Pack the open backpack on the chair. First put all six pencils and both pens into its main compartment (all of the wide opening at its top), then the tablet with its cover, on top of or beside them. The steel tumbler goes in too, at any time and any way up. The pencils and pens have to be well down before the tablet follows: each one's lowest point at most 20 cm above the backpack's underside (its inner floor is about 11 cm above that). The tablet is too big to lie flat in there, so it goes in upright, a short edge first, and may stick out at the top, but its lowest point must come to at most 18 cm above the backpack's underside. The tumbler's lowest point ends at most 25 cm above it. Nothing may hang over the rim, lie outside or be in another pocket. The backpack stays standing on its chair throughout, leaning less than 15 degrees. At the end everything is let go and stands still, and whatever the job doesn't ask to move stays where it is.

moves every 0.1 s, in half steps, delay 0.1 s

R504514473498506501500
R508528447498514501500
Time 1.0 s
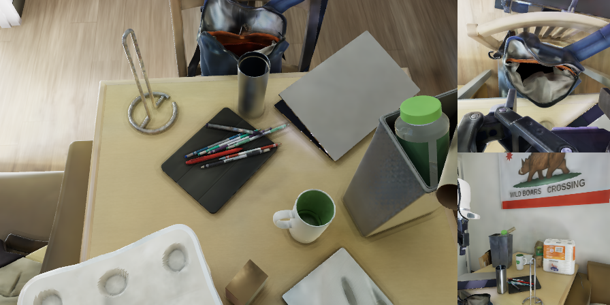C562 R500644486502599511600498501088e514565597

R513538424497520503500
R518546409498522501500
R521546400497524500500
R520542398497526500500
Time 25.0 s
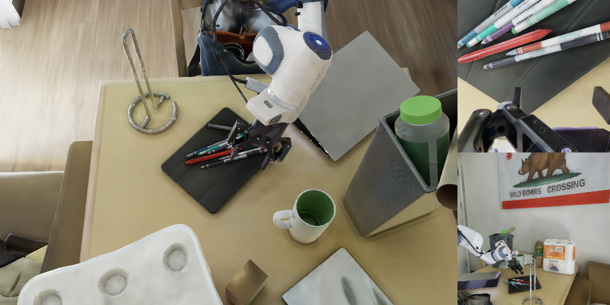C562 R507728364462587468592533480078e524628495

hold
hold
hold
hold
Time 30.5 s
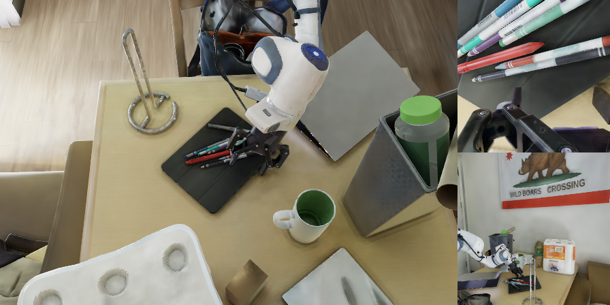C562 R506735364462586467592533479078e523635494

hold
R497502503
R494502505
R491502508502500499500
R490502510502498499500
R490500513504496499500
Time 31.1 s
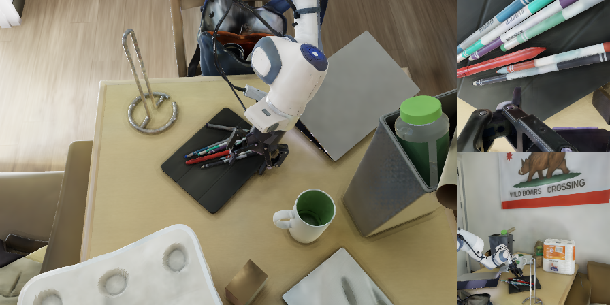C562 R506736365462587468592533479078e523634494

R490500516507496496500
R487500521512496498500
R483502527515496496500
R480504532517496496500
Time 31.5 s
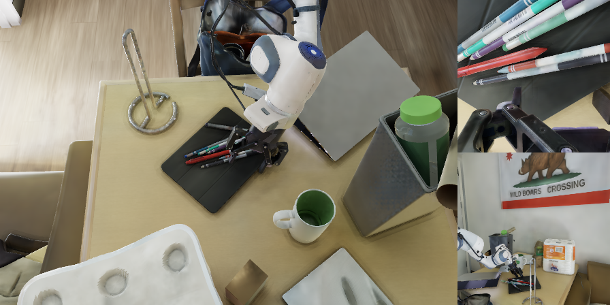C562 R506736366463587468593533482078e523633494

R478506539519496497500
R475506542523496499500
R473506546523498499500
R469508547524498501500
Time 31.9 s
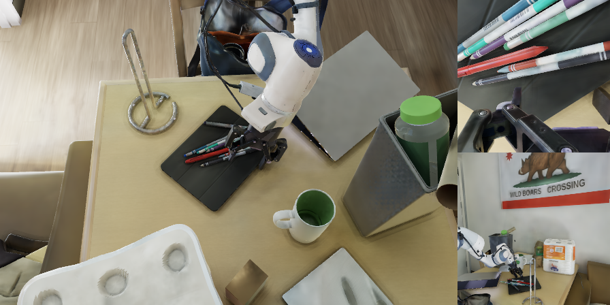C562 R506736368466589471594532487078e521631494

R467508548524498501500
R466508547524496501500
R464508548524498501500
R461508548524498501500
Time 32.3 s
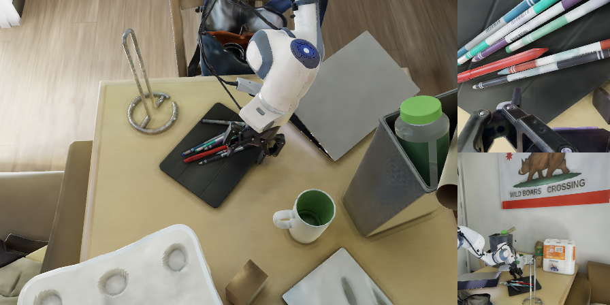C562 R505736372467592478594532493078e520629495

R461508548524498501500
R460508549524498501500
R459506547524498501500
R457508546523498502500
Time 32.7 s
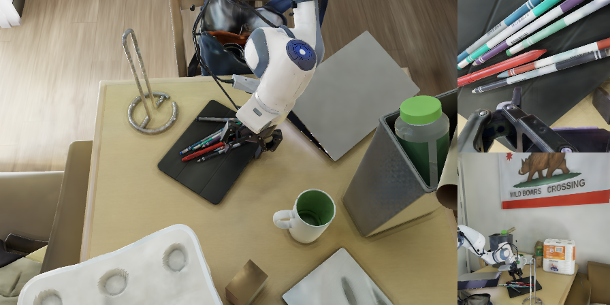C562 R503736375468593485595532498078e519628495

R458506543523498502500
R459506539520498502500
R458508537520500502500
R458508537518500503500
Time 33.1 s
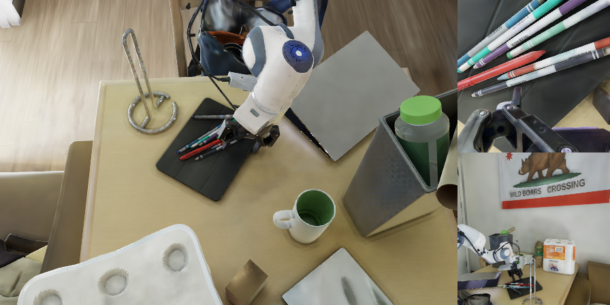C562 R502736379469594490595532503078e518627495

R457508536518500503500
R460506530515500503500
R461506525513502503500
R463506521511504504500
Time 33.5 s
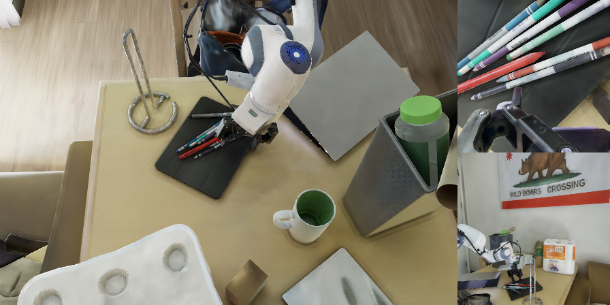C562 R501736381469595494595532506078e517626495

R464506519508504504500
R466506518508504504500
R464506517508504504500
R464506517508504504500
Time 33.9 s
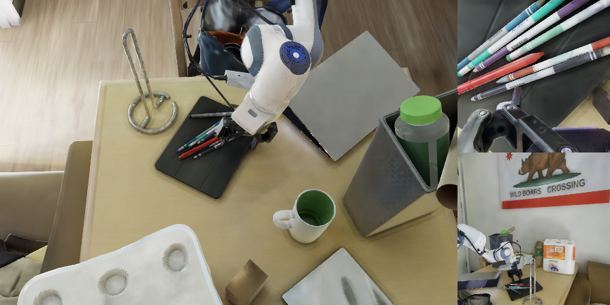C562 R501736381469595494595531506078e517626495

R467506514507504505500
R469506510505502503500
R472506507
R476504502
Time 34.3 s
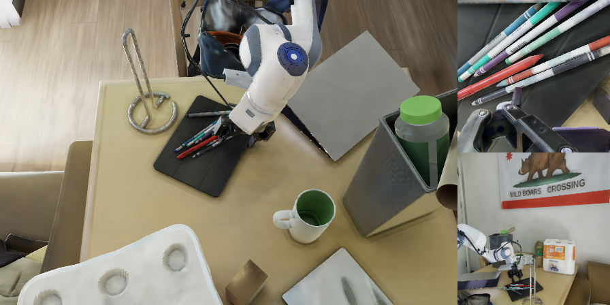C562 R500736383469595497595532506078e517626495

R480504501
R483504498
R486504496
R486504496
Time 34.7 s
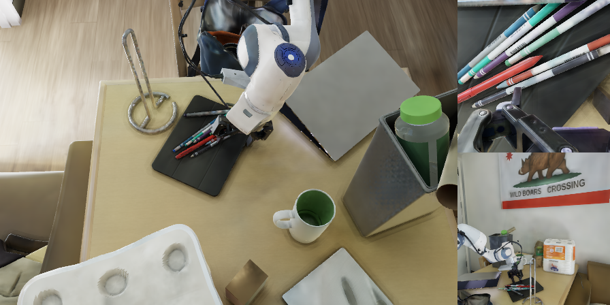C562 R498736384469595499595531506078e516626495

R488504495
R488504495
R488504495
R488504495
R488504495
R488504495
R488504495
R488504495
R493500495
R501496494
R508492494
R515488493
R518468490
R522448489
R524432488495504504500
R527420488490508503500
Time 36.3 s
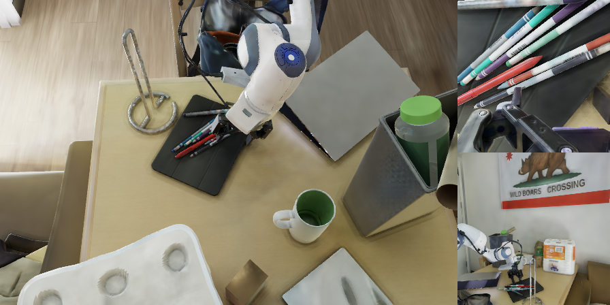C562 R498736385468595500595532506078e516626495

R526428494483518504494
R528446505477530506494
R528464518472542507490
R531476521468546508495
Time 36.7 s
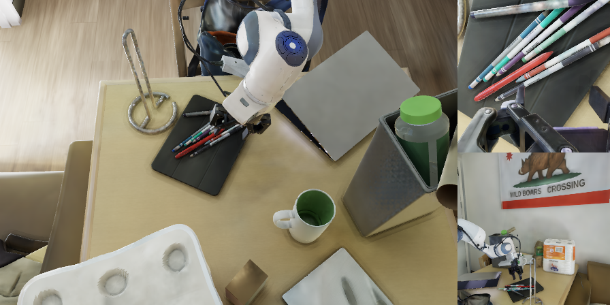C562 R496726385466594500594534496071e517620497

R532480523465548508491
R529480523462550508495
R528478524462550508489
R526476522461550509495
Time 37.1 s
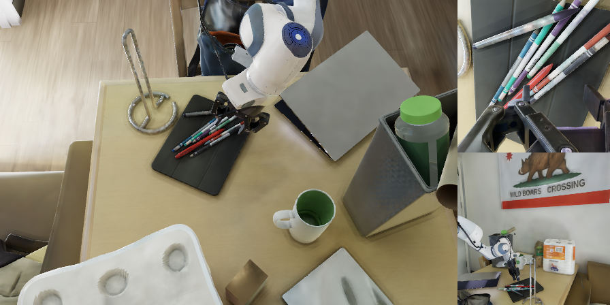C562 R495726390462592499588536470060e520614499

R528474524461550509491
R529474523460548508495
R531474521461548506489
R529476520461548506494
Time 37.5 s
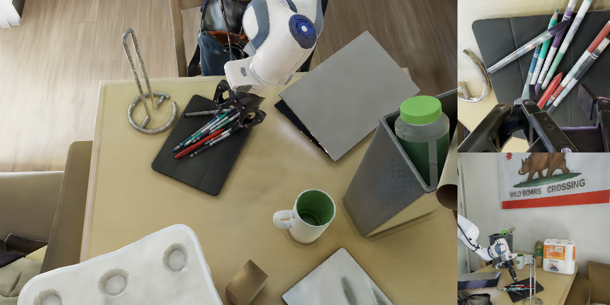C562 R494725395456590497575535444050e525609501

R529476520461548506490
R528476518460548508495
R531478519460546508492
R530478517458546506495
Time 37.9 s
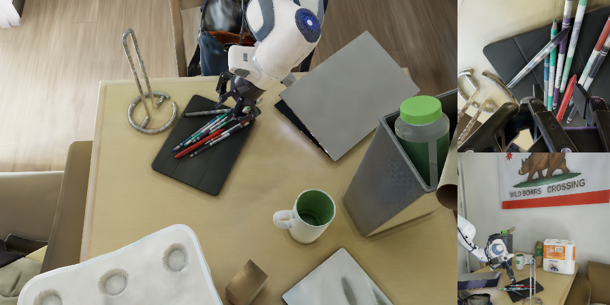C562 R492723400450587498557530423038e529606504

R531478516458546506491
R530478517460546505494
R531478516460546505491
R533480514461544503495
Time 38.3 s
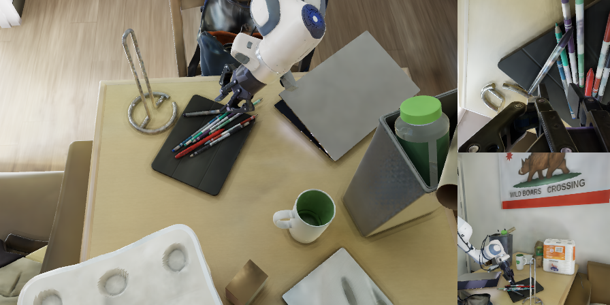C562 R491722405445583499534521409027e534604506

R535482508467532501500
R538490499472526500500
R540498495476522499500
R539504491476520499500
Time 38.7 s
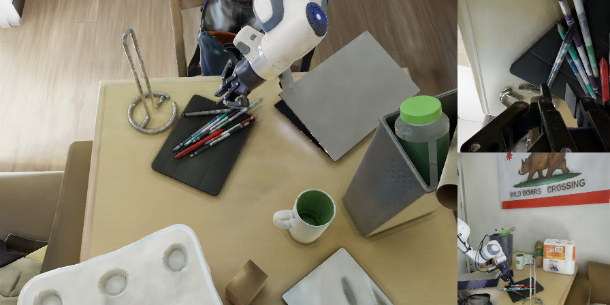C562 R490721408442581500519513403023e537603508

R539510491476520499500
R539514488476520499500
R541512484480514498500
R542508481483508498500
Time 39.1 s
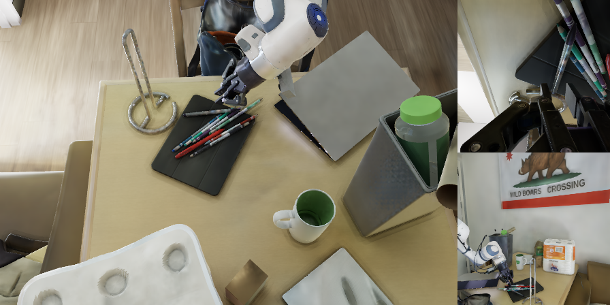C562 R489722410441580501509507401023e538603508

R541502477485504497500
R541500477486502496500
R542498476486502496500
R542500476486502496500
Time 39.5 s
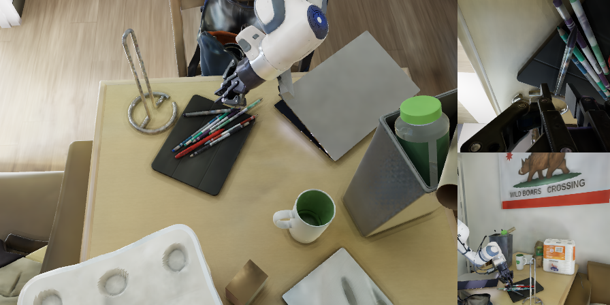C562 R490723411440580501506506400023e539604508

R538500477487500497500
R526500481492500499500
R510502487
R498502491
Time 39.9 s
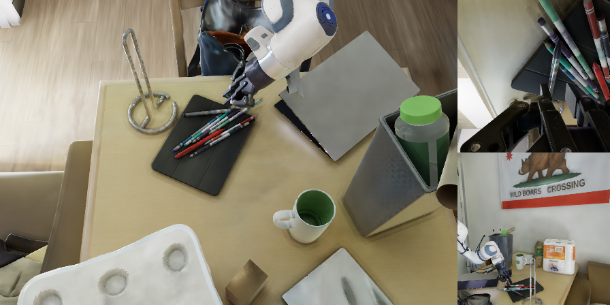C562 R495723409441581498505501400023e541604509

R493502495
R495502497
hold
hold
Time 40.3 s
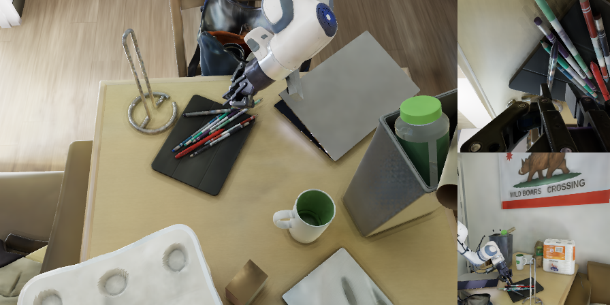C562 R495723408441581497505500400023e541604508

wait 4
R500516503
R503530503
R503538503
R506540501
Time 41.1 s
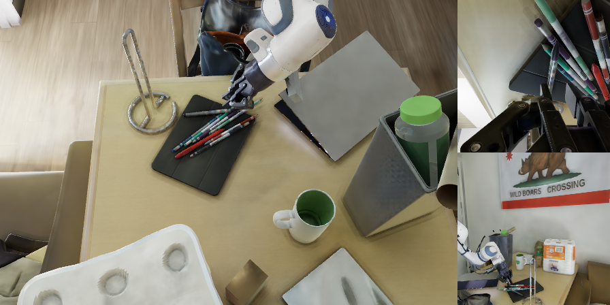C562 R494724408441580497505500400023e542605508

R504536499
R505530496
R505524496
R503516495
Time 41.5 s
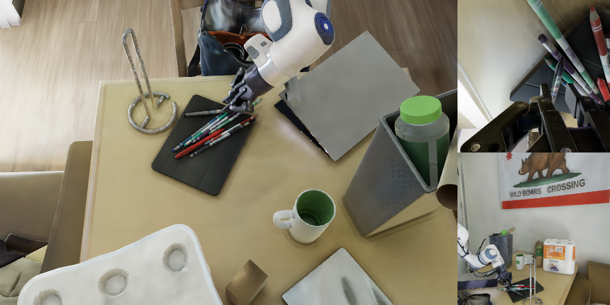C562 R494729409440580497505501400023e542608507

R503514495
R503516497
R503516497
R504514499
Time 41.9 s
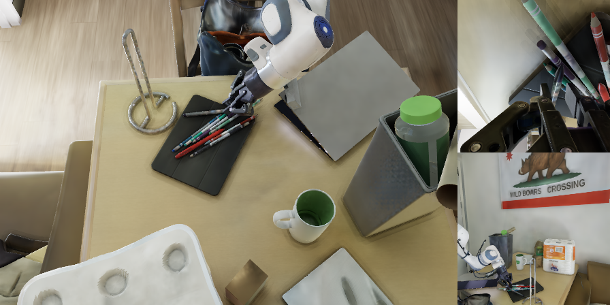C562 R494731408440580497505501400023e542610506

R505510496
R505506496
R505504496
R504504499
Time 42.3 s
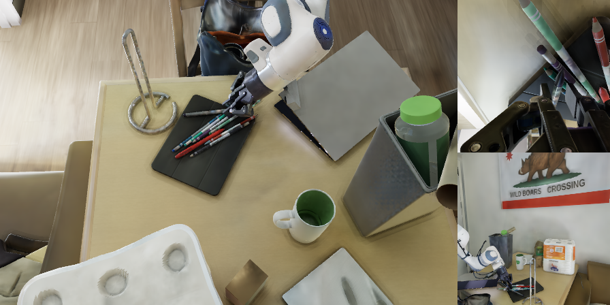C562 R494733408440580497505501400023e542611506

R504504499
R503504500
hold
hold
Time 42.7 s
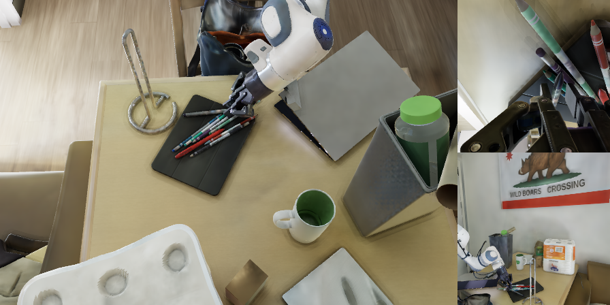C562 R495733408441581497505500400023e542611505

hold
R500500500500498500476
R500500500500498500476
R500500503500498500480
R500500503500500500489
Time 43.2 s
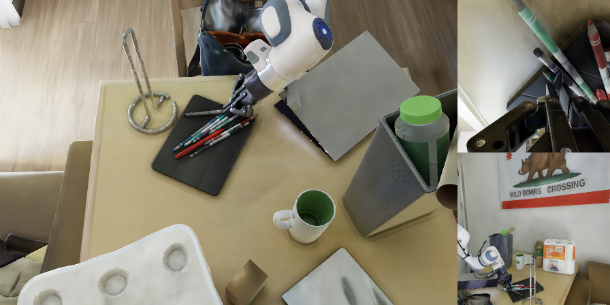C562 R495733408441581497505500400009e542611505

R500500503500498500492
R500500503500498500492
R500500503500498500492
hold
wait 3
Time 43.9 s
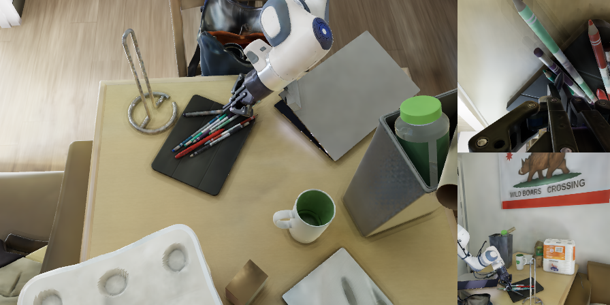C562 R495733408441581496505499400007e542611505

R500484503
R500468503
R503438510503502500493
R504408517504502499493
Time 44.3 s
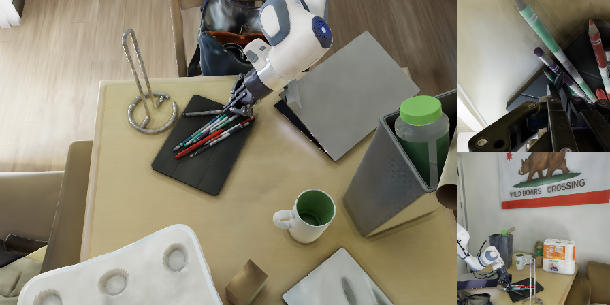C562 R495733408442581496506499400007e542610506

R512394555511504491492
R519388596517504486493
R524398617520506483493
R529412626522506482493
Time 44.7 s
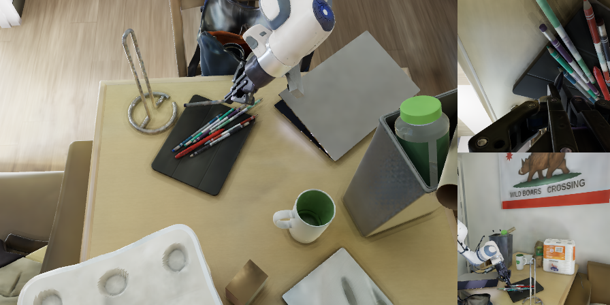C562 R496722411445583497505500400007e540600510

R534424625522506479493
R525446596518504485492
R524448595517504483492
R524448595517506483492
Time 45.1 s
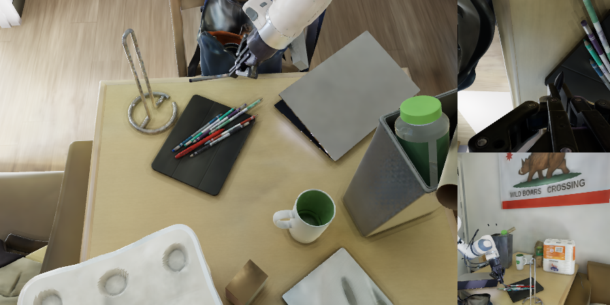C562 R500713424451587503503506400007e536587519

R527444605520506481492
R523452585516506484492
R526446585516506482492
R527446592516506482492
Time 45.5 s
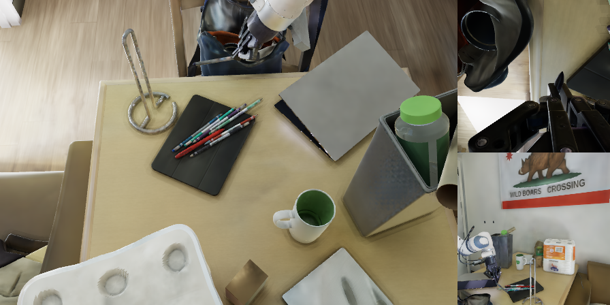C562 R502707434457590508502510401007e532580526

R528444596517506480492
R525450583517506483492
R524456576514506483492
R521462569516504484492
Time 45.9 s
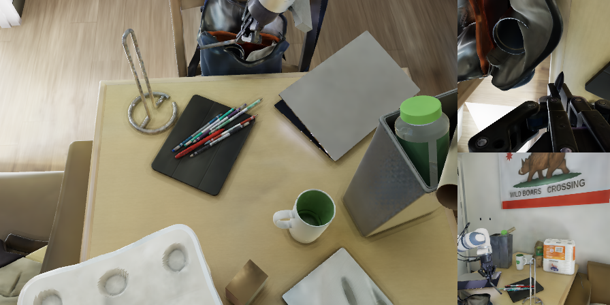C562 R504702444462592513501515401007e528574533

R520468564514504486492
R519472557513504487493
R518474550511504488493
R517476546511504488493
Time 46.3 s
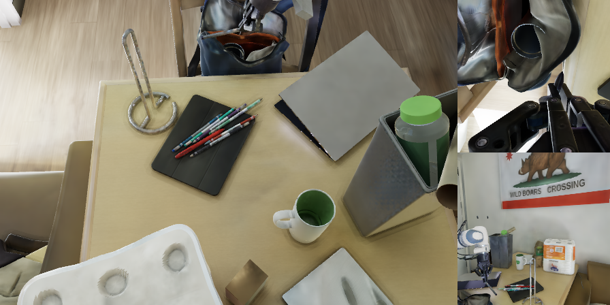C562 R506699450467593516501518402007e525571538

R514478543512504490493
R515478540512504490493
R513478538511504491493
R514478535511504491493
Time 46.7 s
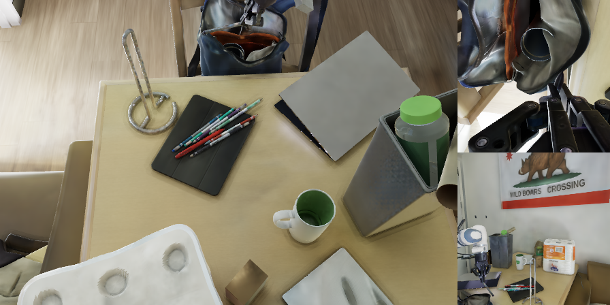C562 R507698453469593518501519402007e523570541

R513480531509504492493
R512482527509504492493
R511486522509502492493
R511486519508502494493
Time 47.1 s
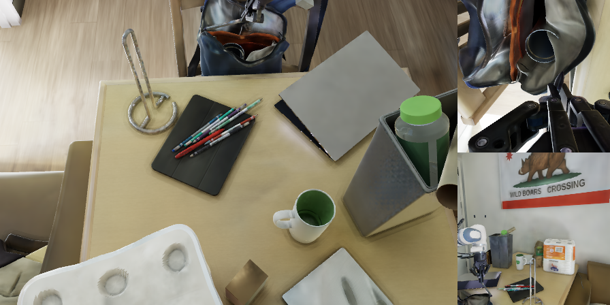C562 R507697456470594519501520402007e522569542

R510488518508502494493
R508486516508504494493
R506488513506502495493
R501490507
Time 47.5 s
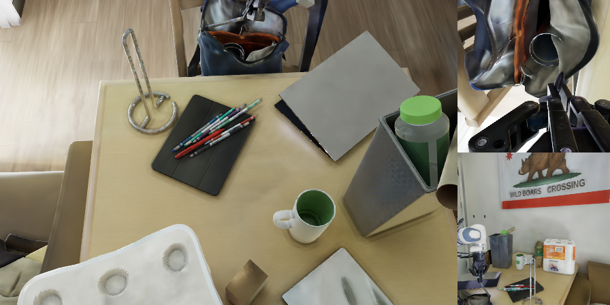C562 R509696457472594521500522402007e522568543

R498492501
R499498498
R497500497
R499502496
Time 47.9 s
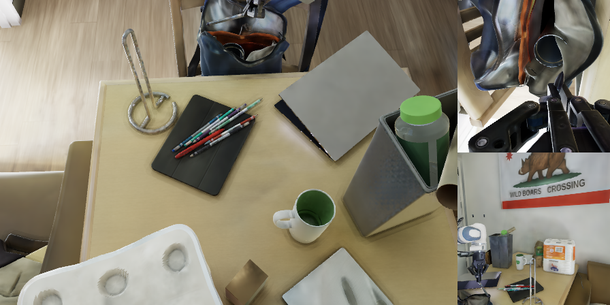C562 R509695458474594522501523403007e521568544

R499502496
R499502496
R499502496
R497502497
R497502497
R497502497
R497502497
R506506526506502495493
R516510557511504488493
R521512576513506481493
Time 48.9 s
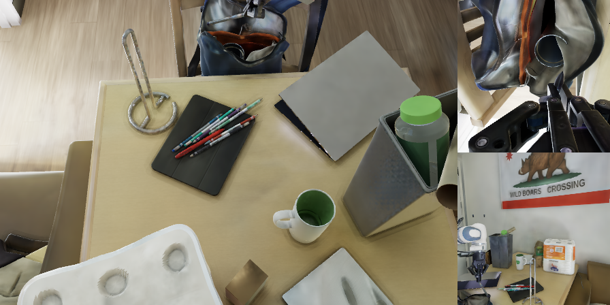C562 R509695459474594523500524403007e522568544

R525528586511506475493
R526540590510506471493
R521544581507506471493
R519560560497506468493
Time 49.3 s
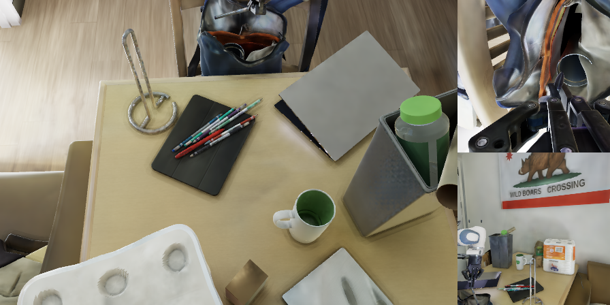C562 R513700470484593533500533406007e521568545

R516576538490508466493
R515584527486508467493
R510592518484508469493
R509600511486508470493
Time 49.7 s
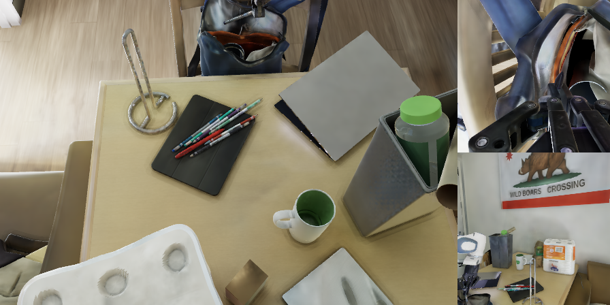C562 R516710475501595532502532405007e520568543

R511604507486508470493
R504578505489506481493
R501580504488506482493
R505582503488506479493
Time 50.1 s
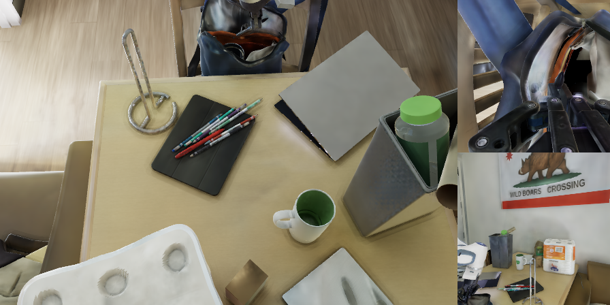C562 R518722476515595527502527404007e522571537

R508592504485508473493
R499572506489506483493
R494578505490506485493
R497580500490506488493
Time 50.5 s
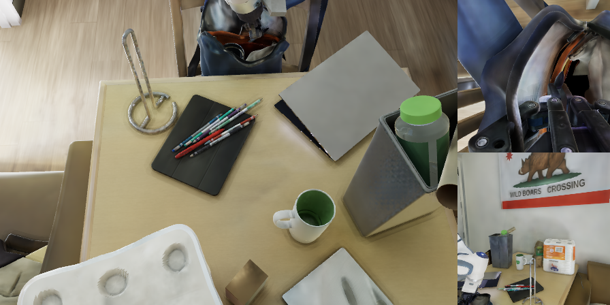C562 R521734477529593521502521402007e522577527

R503584495490506485493
R496572495492504491493
R493566495496502495493
R491558492
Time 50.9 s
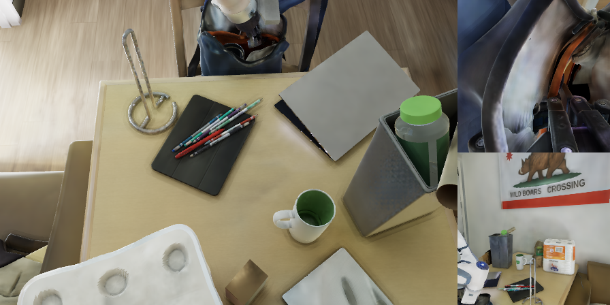C562 R522743477536591517502518402007e521582520

R494550492
R494544492
R492538496
R492532496
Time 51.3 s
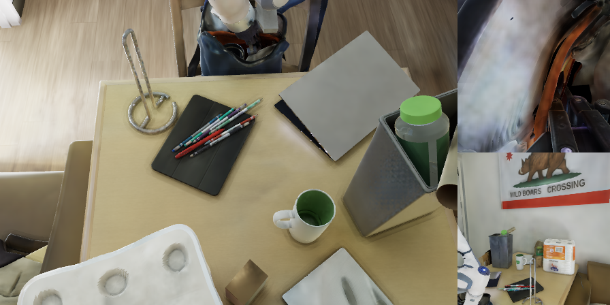C562 R522751476538591518502518402007e521588514

R490528498
R490526498
R492526499496504501493
R492522499496504501493
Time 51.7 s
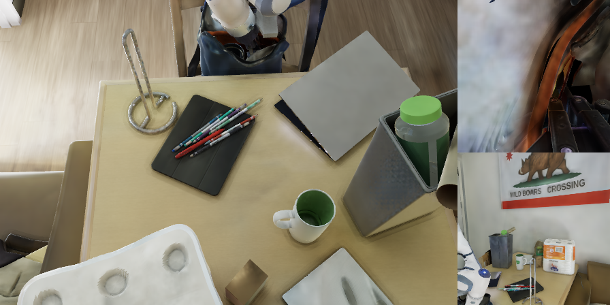C562 R522754476538591518503518402007e521591512

R490516500
R490510500
R490506500
R491504502
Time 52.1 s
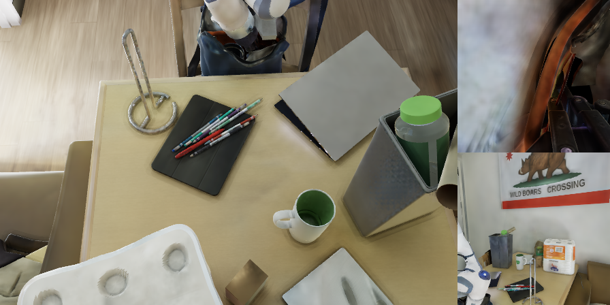C562 R522757476538591517502517402007e520593511

R493502504
R495502507
R496500508
R499498508
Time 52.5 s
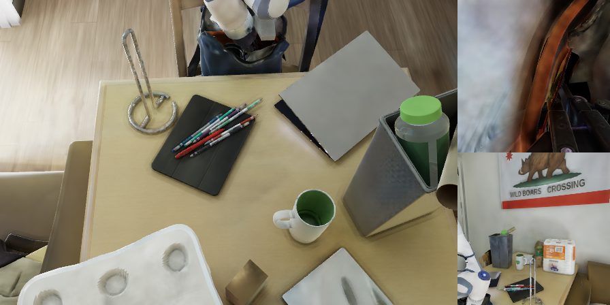C562 R521757475538591515501516401007e518593510

R501498504
R501496502
R501496502
R500496500
